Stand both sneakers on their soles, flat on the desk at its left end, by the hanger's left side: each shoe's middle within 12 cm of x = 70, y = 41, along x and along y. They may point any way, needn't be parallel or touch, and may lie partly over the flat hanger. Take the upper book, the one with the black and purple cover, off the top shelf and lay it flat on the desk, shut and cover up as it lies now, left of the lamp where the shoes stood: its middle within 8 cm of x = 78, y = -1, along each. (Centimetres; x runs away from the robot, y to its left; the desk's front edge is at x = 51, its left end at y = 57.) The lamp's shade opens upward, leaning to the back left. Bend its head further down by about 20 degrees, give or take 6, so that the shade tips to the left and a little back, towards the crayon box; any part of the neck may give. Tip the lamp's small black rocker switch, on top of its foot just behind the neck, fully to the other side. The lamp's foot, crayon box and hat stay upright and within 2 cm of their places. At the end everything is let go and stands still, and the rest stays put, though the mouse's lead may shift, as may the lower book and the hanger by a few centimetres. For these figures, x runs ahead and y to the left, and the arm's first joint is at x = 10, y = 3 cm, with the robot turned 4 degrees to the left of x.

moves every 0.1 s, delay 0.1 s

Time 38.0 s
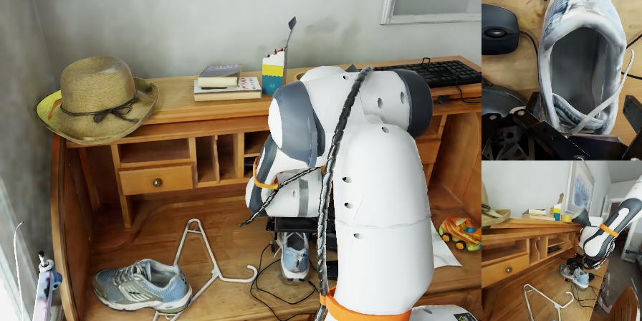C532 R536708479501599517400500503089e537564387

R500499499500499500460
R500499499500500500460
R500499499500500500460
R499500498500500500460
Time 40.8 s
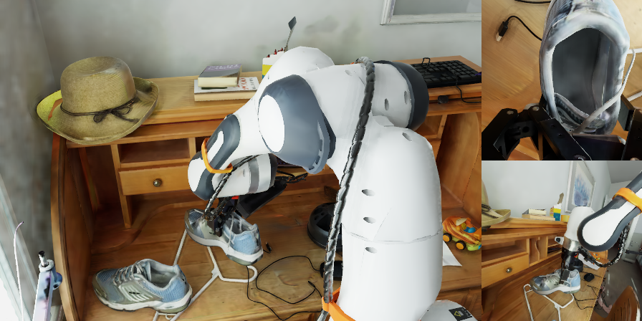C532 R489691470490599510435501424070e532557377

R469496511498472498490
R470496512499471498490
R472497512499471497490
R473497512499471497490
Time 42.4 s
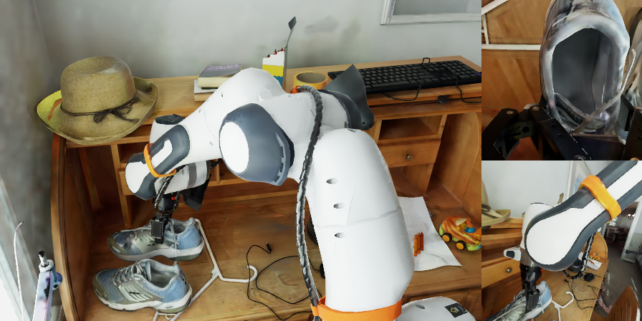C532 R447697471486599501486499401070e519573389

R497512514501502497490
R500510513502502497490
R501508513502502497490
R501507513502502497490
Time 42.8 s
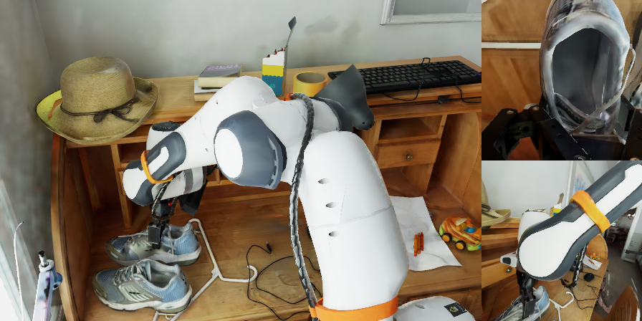C532 R445702471487599499486498401070e517577392

R501507514503502498490
R501507514503502498490
R501507514503502498490
R501504513503501498490
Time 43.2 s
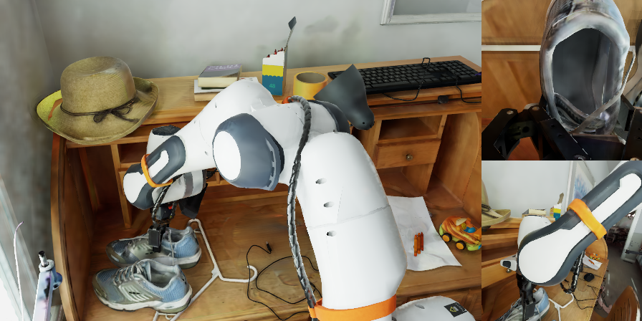C532 R445705471487599499486497401070e516578393

R501501514503501498490
R502498514503501498490
R502497514503501498490
R502497513503501498490
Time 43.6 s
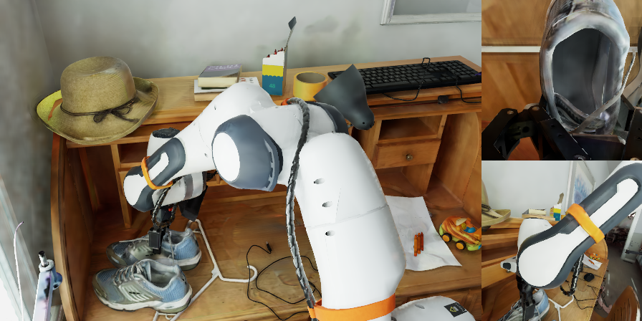C532 R445706471487599499486497401070e516579393

R502497513503501497490
R502498511503502498490
R501499507
R500501503
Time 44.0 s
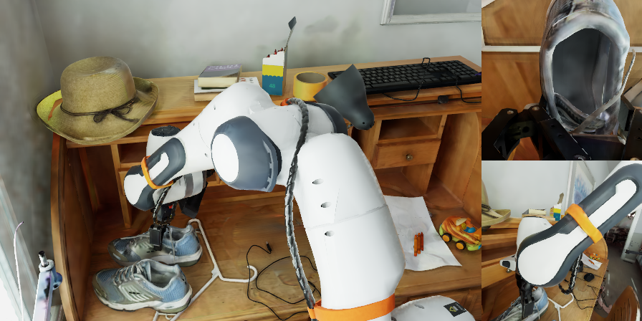C532 R445705474488599501485500401070e515579393

hold
hold
hold
hold
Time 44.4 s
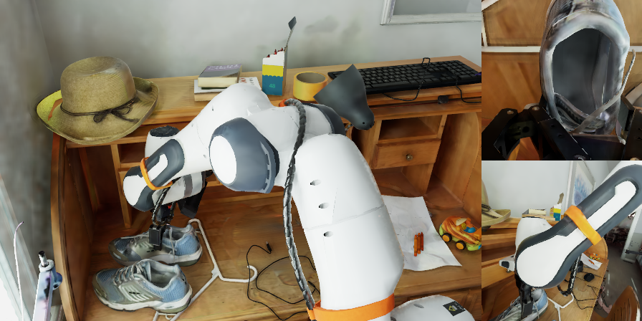C532 R445706475489599502485500401070e515580393

hold
R501499500500500500520
R501499500500500500520
R500499499500500500520
R501500499499500500512
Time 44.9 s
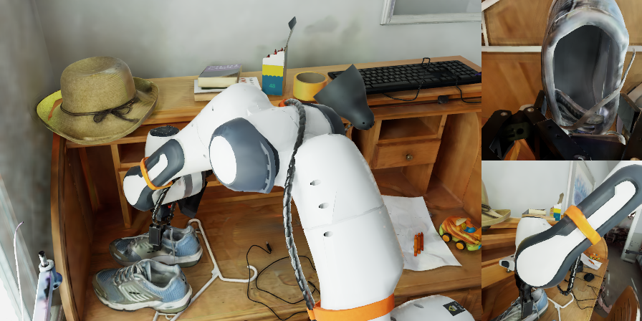C532 R445706475489599502484501401082e515580393

R502501497
R502502497
R502502497
R502502497
R502502497
R502502497
R502502497
R502501497
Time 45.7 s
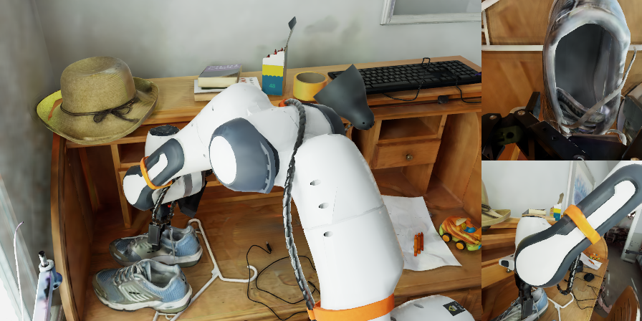C532 R445705475489599502484501401089e515580393

R504477495505499499500
R507453494511499498500
R511430493516499497500
R514416490519500496500
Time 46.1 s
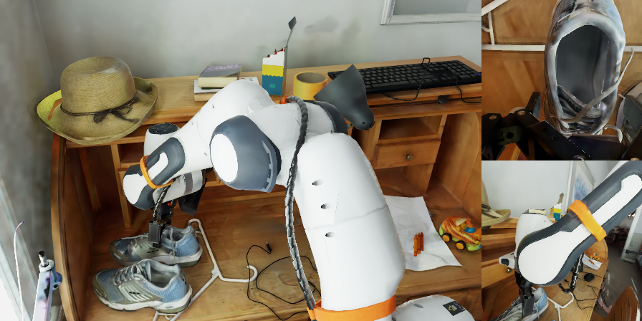C532 R446701476490599506485505401089e516576391

R521412491522500496500
R528415494524500496500
R533420498525499496500
R536424500525499497500
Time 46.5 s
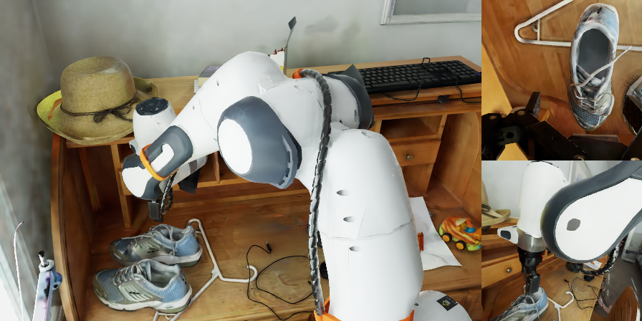C532 R451676477496596527487527405089e520562377

R535426501525499497500
R533426501525498498500
R530426501525498498500
R528426501524498499500
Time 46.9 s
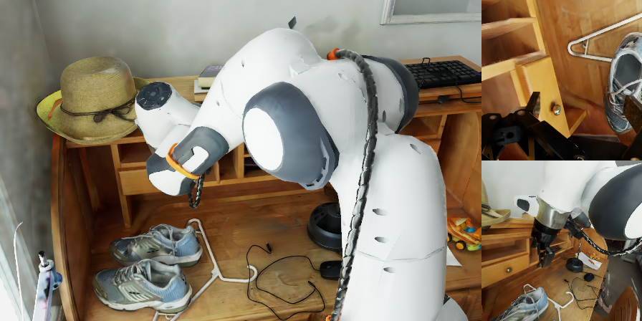C532 R462654481502585552490552415089e528552364

R527426501524497499500
R527426501524497499500
R527428503524497498500
R527430505524497498500
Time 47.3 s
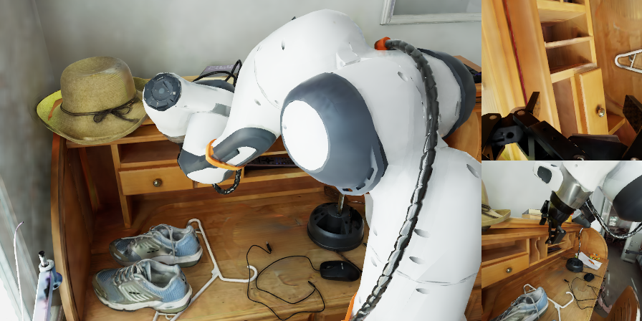C532 R472631485504569573494573432089e538547355

R527435513522498497500
R528440520519499497500
R524453528512499498500
R519464534507499499500
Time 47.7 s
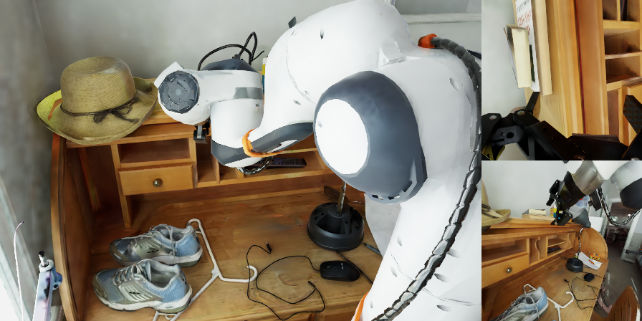C532 R481612490505551586497586449089e545545349

R511471538504498500500
R503480533502497500500
R499486533500497500500
R496491531499496500500
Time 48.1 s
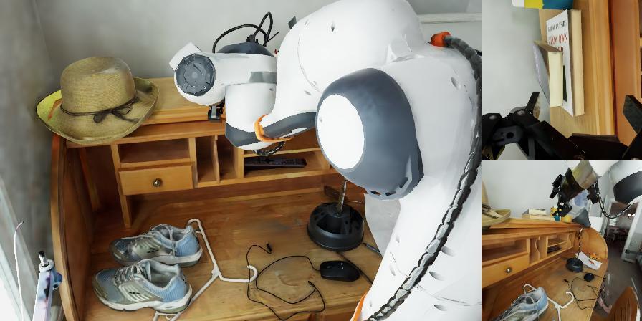C532 R488603499507546588496589454089e545545350

R494492530499496500500
R494493527500496499500
R493494524500496499500
R492495520500496500500
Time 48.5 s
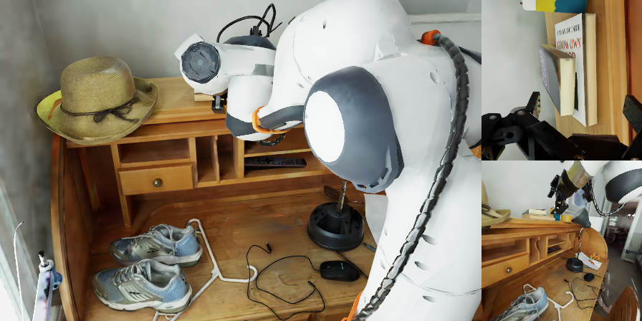C532 R489602505507547588496588453089e543546354

R492495518500496500500
R493495517500496500500
R493495516500497500500
R493495516500497500500
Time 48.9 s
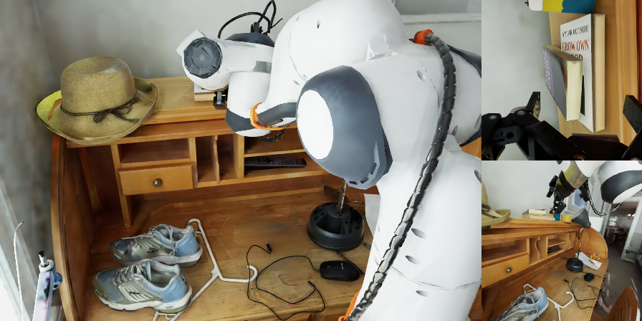C532 R490601509507547588497588453089e542547356

R492495514500496500500
R492496511500496500500
R491497509500496500500
R491498507500496501500
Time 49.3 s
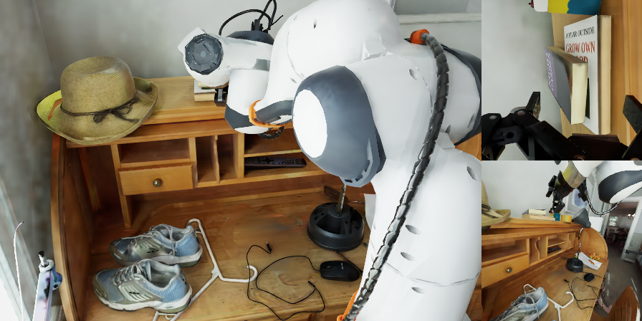C532 R490600511507547588497588453089e541547357

R491498506500496501500
R491498506500496501500
R493498505
R495499504
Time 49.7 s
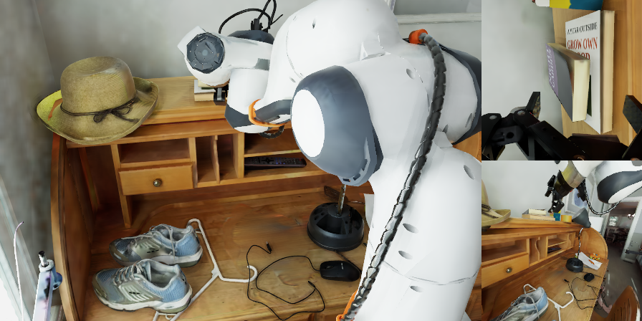C532 R489600512505547588497588453089e541547358

R497500502
hold
hold
hold
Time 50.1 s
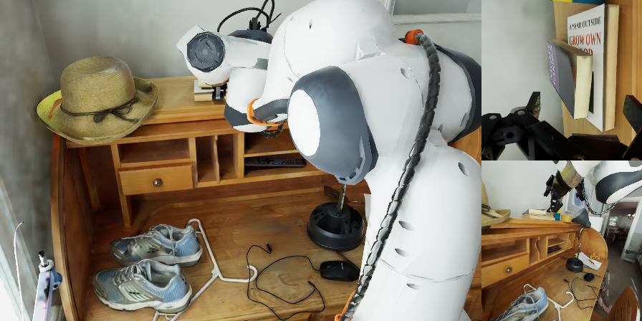C532 R488600513504547588498588453089e540548359

hold
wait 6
R503501508500502500460
R505503517500503500460
R505507528500503499460
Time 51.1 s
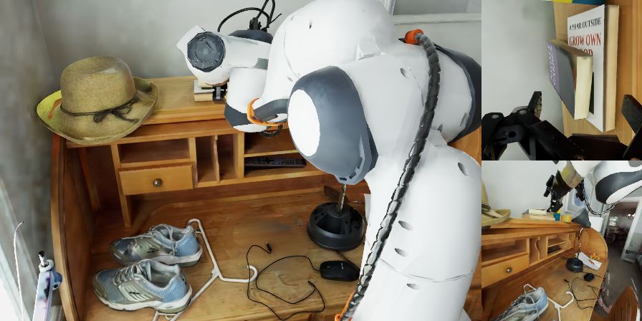C532 R488600513504547588497588453081e540548360

R503510537500502499471
R500514533500501499481
R497516527500500499492
R496516518
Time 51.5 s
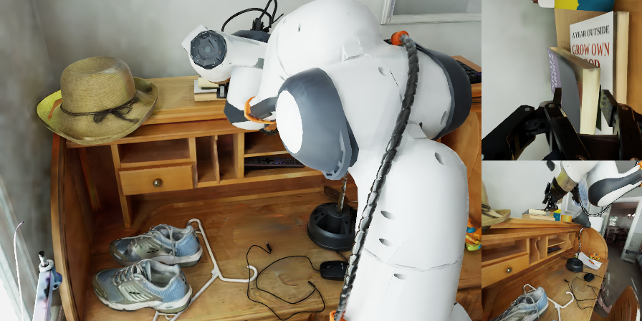C532 R491602521506547588496588453046e537550364

R496514512
R497511509
R498509508
R498505511
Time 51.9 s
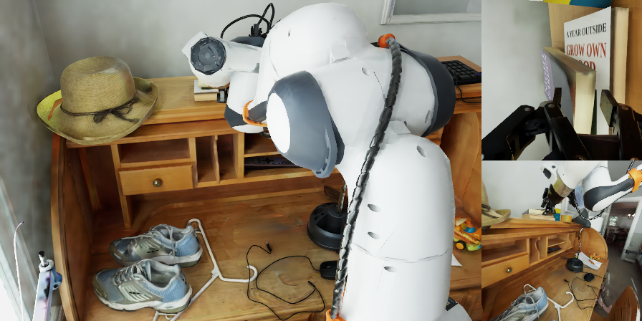C532 R490607523506548587498588452046e535552368

R499503515
R499501517
R498501518
R497501516
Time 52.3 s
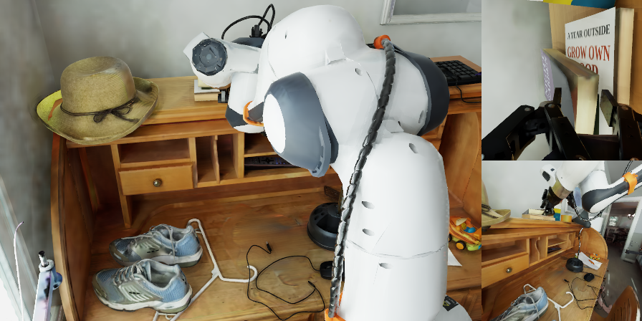C532 R491607526506548588498588452046e534553370

R497502515
R497502515
R497501515
R497501513
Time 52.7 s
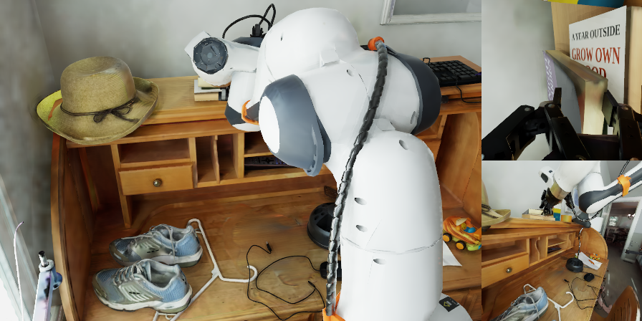C532 R491608530506547588497588453046e533555373

R496501509
R496502506
R496502504
R496501503
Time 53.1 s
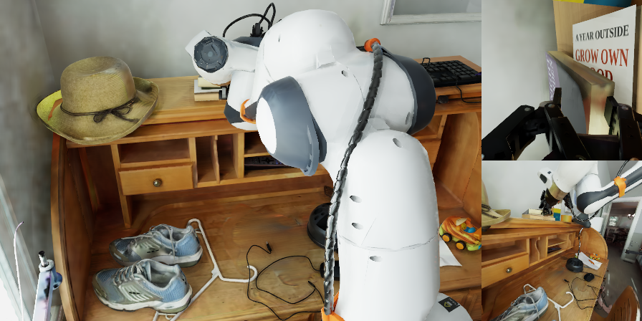C532 R491608531506547588497588453046e532556374

R497501503
R497501503
R497501502
R498500501
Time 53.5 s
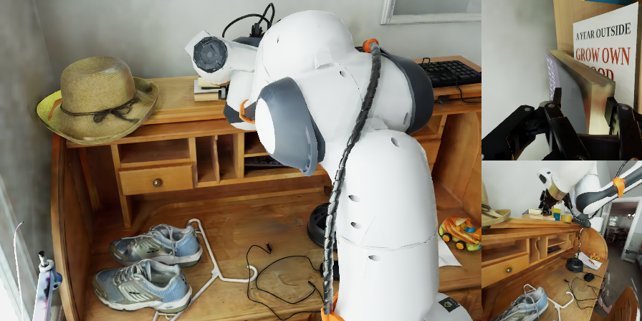C532 R490608532506547588497588453046e532556375

hold
hold
hold
hold
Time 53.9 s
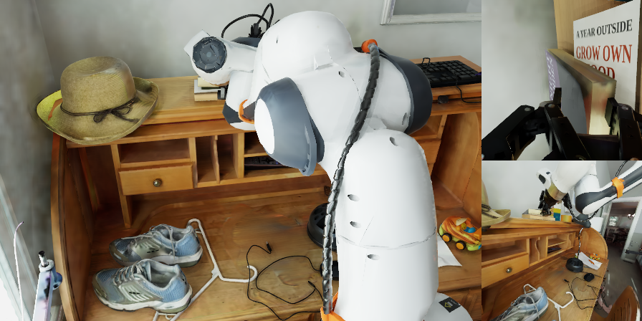C532 R490608532506547588497588453046e532556375

R500500500500500500460
R500500500500500500460
R500500500500500500460
R500500500500500500468
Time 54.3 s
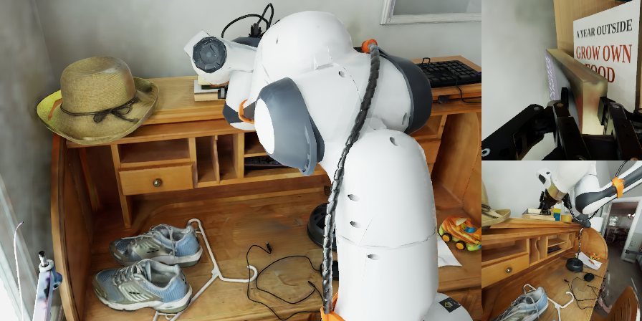C532 R490608532506547588497588453030e532556375

R500500499500500500474
R501503499500500500474
R501503498500500500475
R501503498
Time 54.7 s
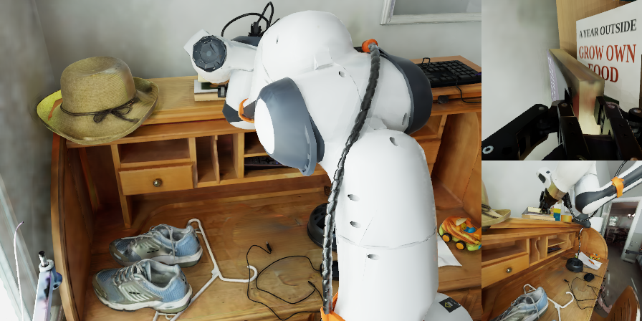C532 R490607533506547588497588453026e532556375

R501503498
R501503498
R501503498
R501497497508500500490
R500491496516500499490
R500487495520501499490
R499486495518501501476
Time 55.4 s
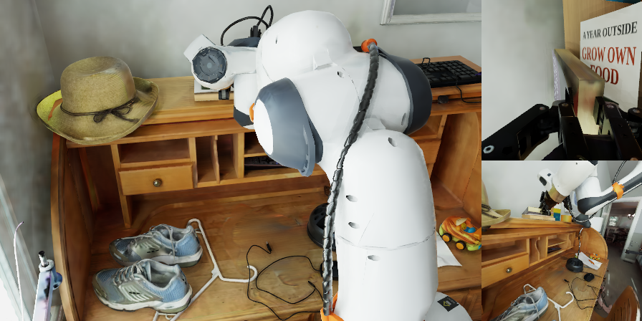C532 R490607532506539592500592461024e531556375

R498481494520501501478
R498476481518502501478
R497472467516503501479
R498467459514503501490
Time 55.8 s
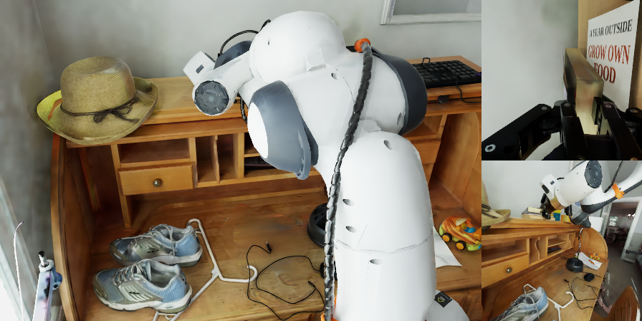C532 R489607531505524597501597476021e530555372

R502465451512503502490
R506467445510504502490
R508470442508504502490
R508473451507504501490
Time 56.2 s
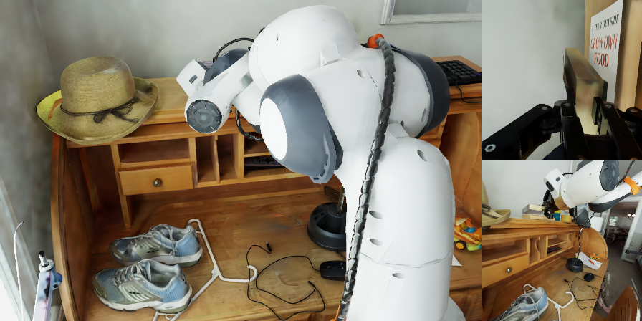C532 R488604519506516598500599483021e534551364

R510476451506504501490
R512478450505505500490
R513479446504506500490
R511479454503505500490
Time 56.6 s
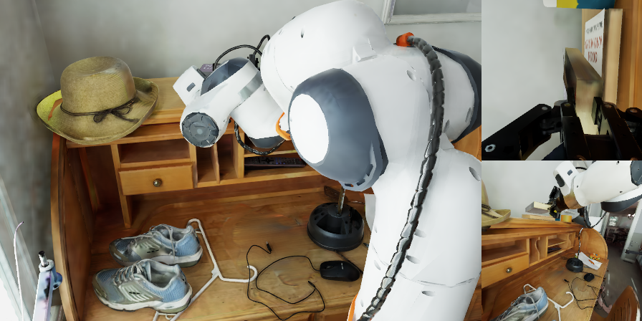C532 R488603507508515599499599485021e540547355

R513479452502506500490
R514480451502507499490
R515481446502507499490
R513481455502506499490
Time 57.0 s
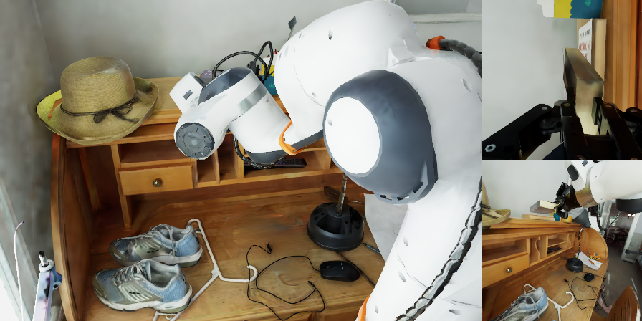C532 R490602495511516598498599484021e547545347

R514482453502506500490
R516481452502507500490
R516482447502507500490
R514482455502506499490
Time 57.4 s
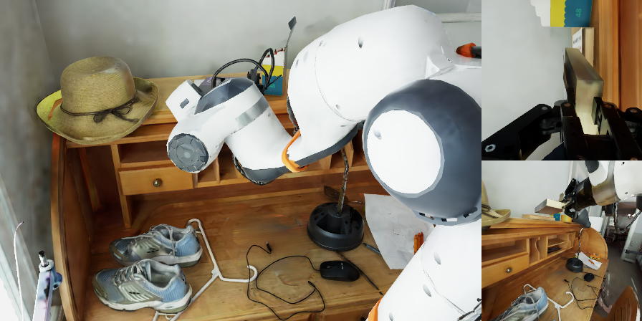C532 R491602483514517598497599483021e554544340

R516484454502507499490
R518487453501507499490
R518489449501508499490
R515488458502506499490
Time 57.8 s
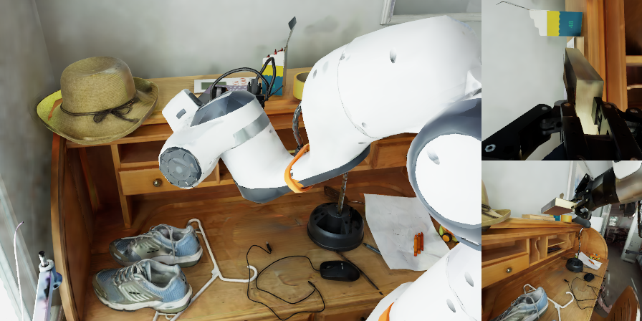C532 R493602470518518597496598482021e561544333

R517499465501505500490
R520512472499505500490
R523522475498505501490
R518514481499505501490
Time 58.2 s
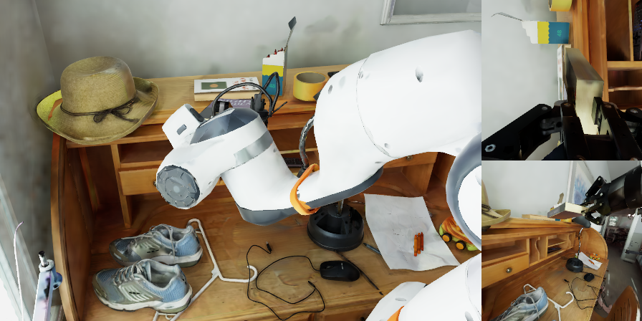C532 R496608461520521596497598479021e565545328

R517516489500504502490
R516519496500504502490
R517526501499504502490
R515520504500503502490
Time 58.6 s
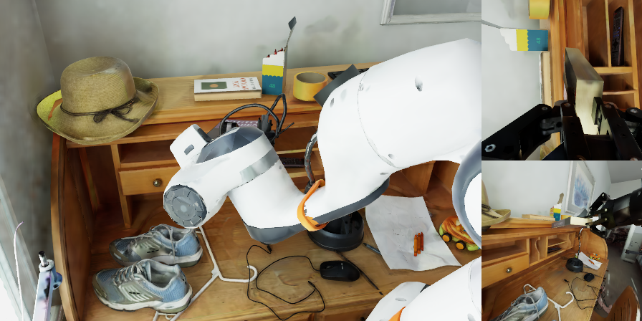C532 R499618457521526594496597475021e566546327

R514523508500502502490
R512526510500501502490
R513532511499501502490
R510524511
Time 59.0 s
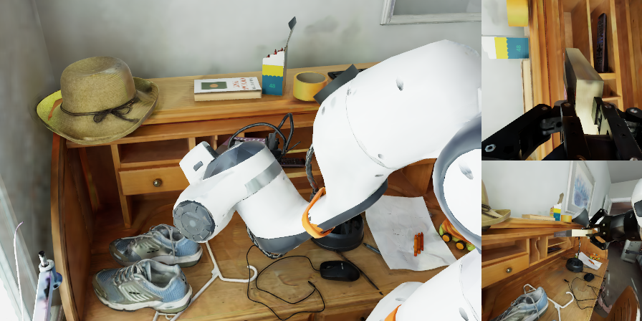C532 R503629457522529593495596471021e563545330

R510525511499501502490
R510527512499501503490
R511532513499501503490
R510524512
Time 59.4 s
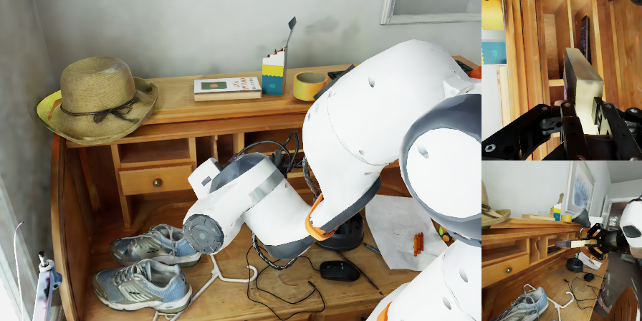C532 R506640458522533592494594467021e558544335

R509526513500501502490
R509528513499501502490
R510533514499501502490
R509524514
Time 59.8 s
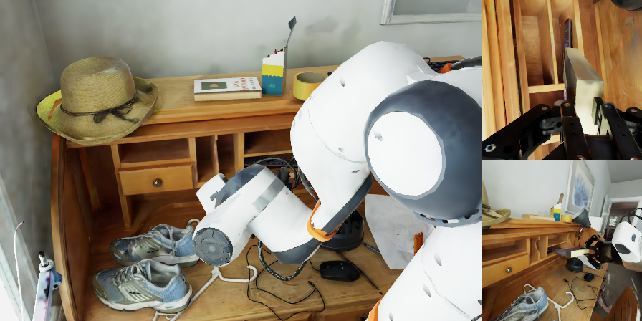C532 R509652459522537590493593464021e553544341

R509525518499501502490
R509526522499500502490
R510530526499500503490
R508522525
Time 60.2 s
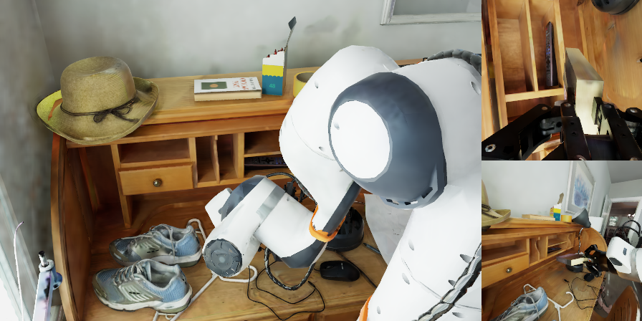C532 R513664460522541589492591460021e546545347

R509523529500501502490
R509523534500501502490
R511526539499501502490
R509519536
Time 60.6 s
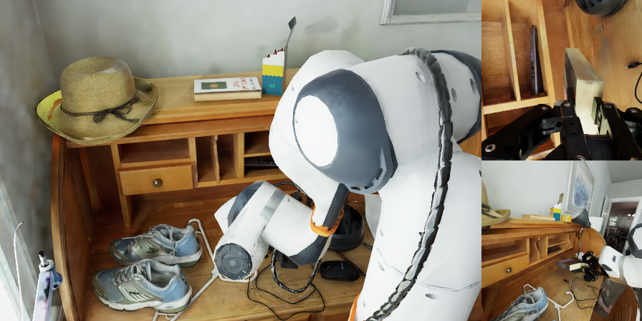C532 R516674463521545587491589456021e540547355

R510517540
R510516544
R512517549502500501490
R510512544
